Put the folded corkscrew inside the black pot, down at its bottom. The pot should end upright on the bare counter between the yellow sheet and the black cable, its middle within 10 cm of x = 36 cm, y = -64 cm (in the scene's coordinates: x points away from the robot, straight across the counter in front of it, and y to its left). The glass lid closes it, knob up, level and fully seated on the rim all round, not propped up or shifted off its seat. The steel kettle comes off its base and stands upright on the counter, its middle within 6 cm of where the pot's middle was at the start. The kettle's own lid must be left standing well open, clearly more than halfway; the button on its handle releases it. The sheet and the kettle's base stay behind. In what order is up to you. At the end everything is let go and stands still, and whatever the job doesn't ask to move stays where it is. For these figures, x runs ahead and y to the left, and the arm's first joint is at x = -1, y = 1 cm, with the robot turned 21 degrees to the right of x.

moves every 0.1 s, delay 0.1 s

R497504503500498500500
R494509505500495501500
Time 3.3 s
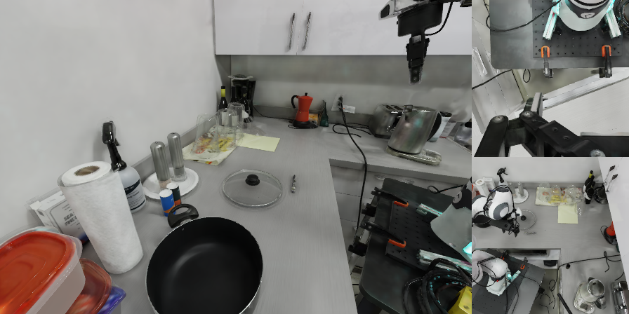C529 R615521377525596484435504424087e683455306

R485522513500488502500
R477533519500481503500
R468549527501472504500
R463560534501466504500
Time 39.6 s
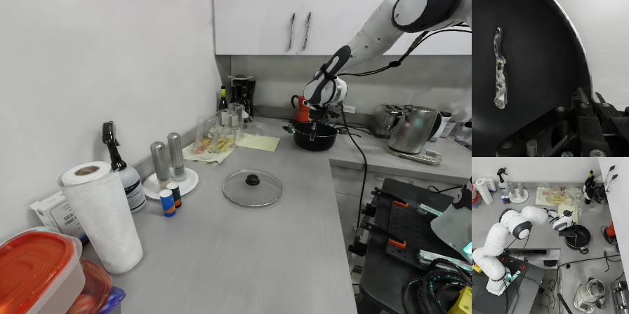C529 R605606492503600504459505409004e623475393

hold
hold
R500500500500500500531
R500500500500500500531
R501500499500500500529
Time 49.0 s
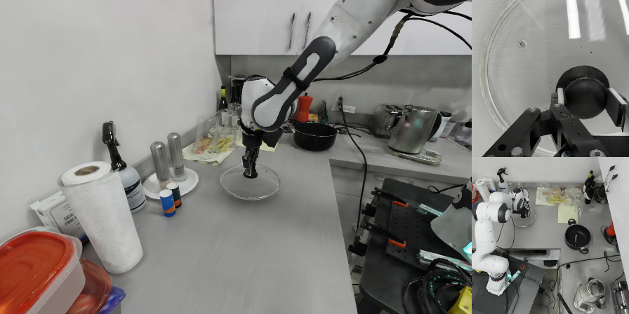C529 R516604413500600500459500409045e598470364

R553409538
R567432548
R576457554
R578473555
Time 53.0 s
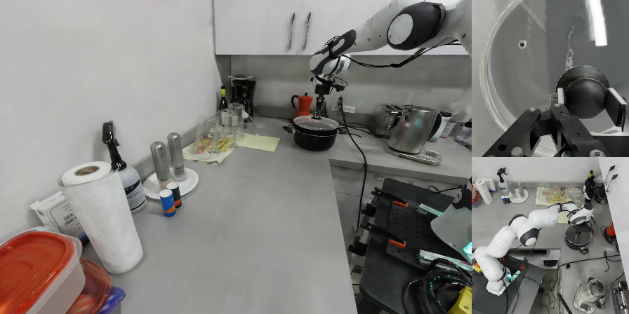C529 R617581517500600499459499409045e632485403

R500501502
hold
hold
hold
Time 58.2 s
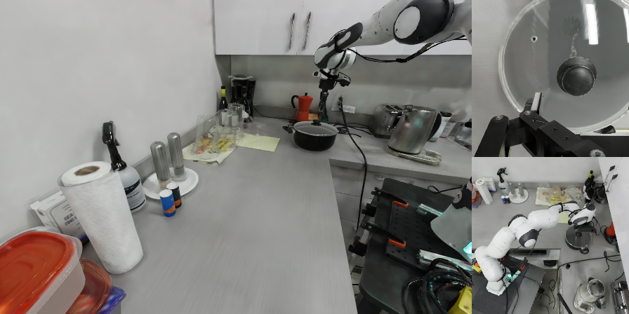C529 R623572518497600501465500406087e636480401

R588461451501492499500
R590470452501492499500
R589474455502492499500
R588477459503492499500
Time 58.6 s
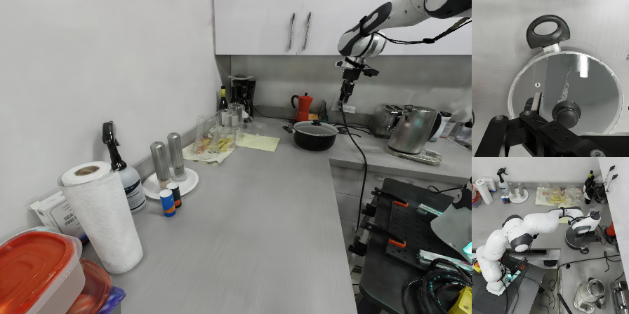C529 R648561509496600500473499404087e645467392

R588478463504491499500
R587480468504491499500
R587482471505492500500
R586485475504491501500
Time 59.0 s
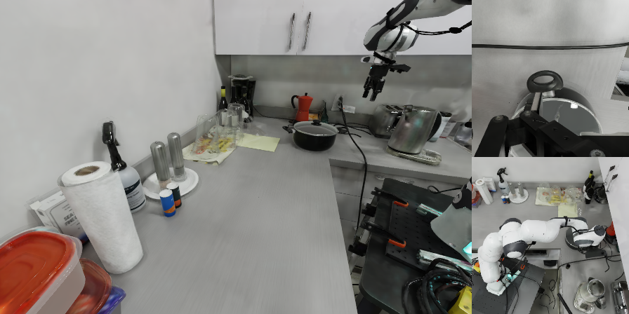C529 R675556501496600501483500401087e654462387

R586487478504491502500
R585489481504491502500
R585490485503491502500
R586492491503490502500
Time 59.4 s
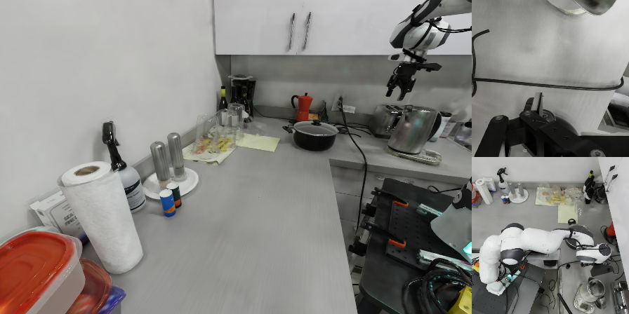C529 R702554495494600503493503400087e662462385

R587496496502490502500
R588499501502490502500
R588502505502491502500
R579503508502492502500
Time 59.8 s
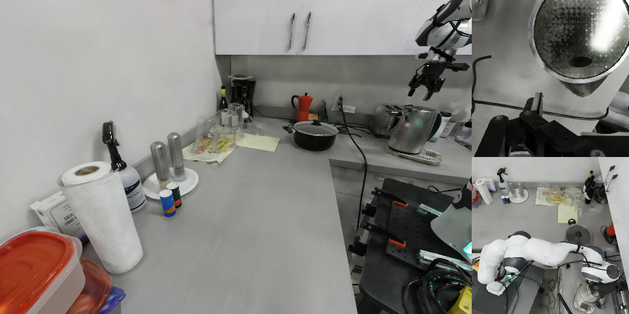C529 R728554492491600504504505400087e672468388

R569503510502493501500
R550501511502495501500
R535498512502496500500
R519495511
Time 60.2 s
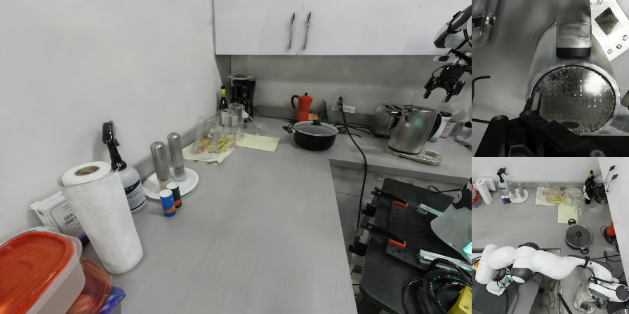C529 R748556492488599504512506401087e684480394

R510492509
R504491507
R502491504
R503491502
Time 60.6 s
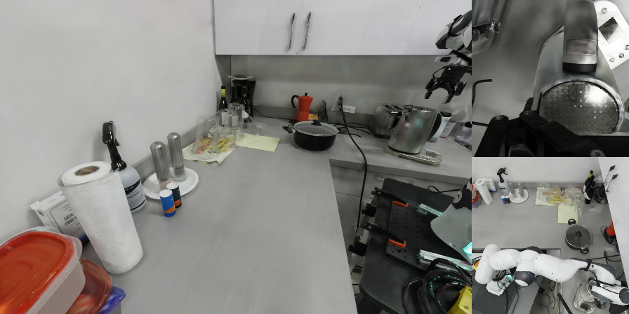C529 R751557495488599505514506401087e687485396

R503492500
R503493499
R502495499
R501497498
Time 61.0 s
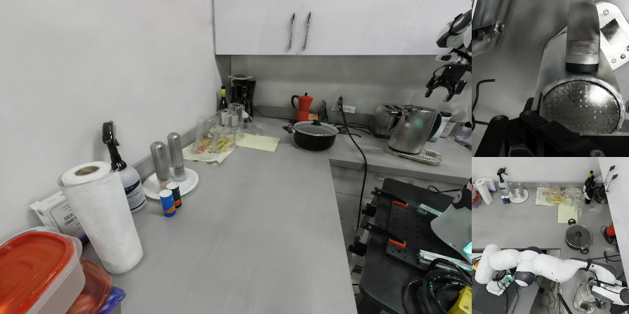C529 R752555495489599506514507401087e687486396

R500499498
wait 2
R498499499
R498500499
R498500499
R498500499
R498500499
R498500499
hold
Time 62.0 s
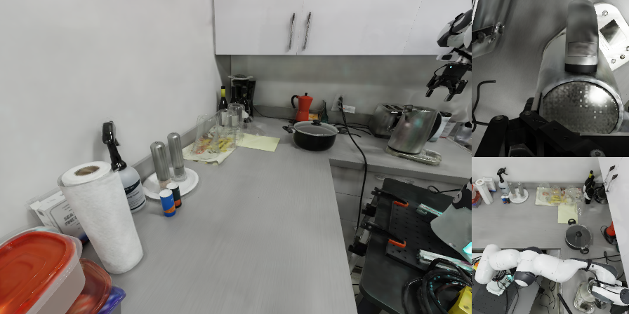C529 R752555495489599506513507401087e687486396

hold
hold
hold
hold
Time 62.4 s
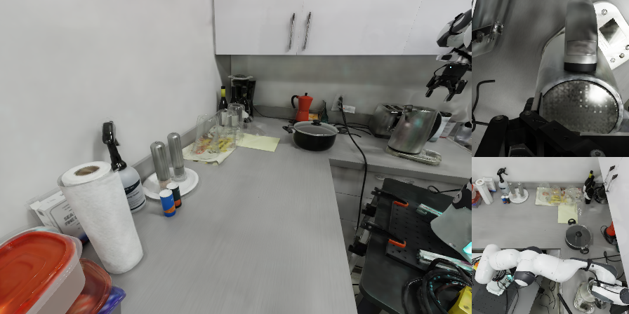C529 R752555495489599505513507401087e687485396

hold
hold
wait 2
R504504501500500499495
R507508502500500498495
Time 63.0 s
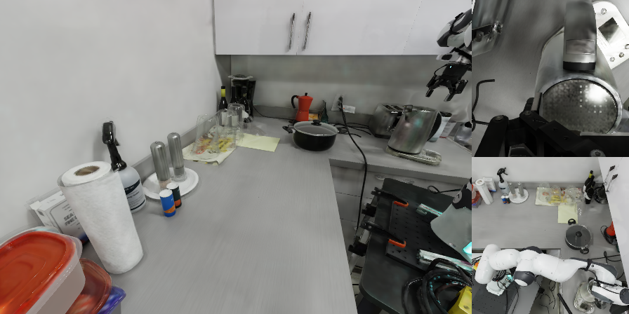C529 R751555494489599505513507401087e687485395

R513521502499499496500
R519534504499498494500
R518547505499498494500
R515555505499498495500
